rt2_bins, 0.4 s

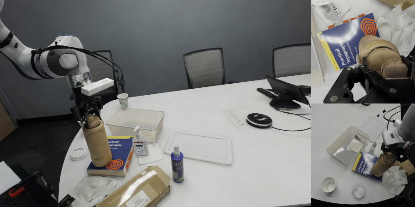R 447 38 267, -7 -8 -99, -99 -13 8, 65. Camera 118 -541 634, 72 52 -46, 54 -84 -10

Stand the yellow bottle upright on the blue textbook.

0 128 128 128 128 129 128 1
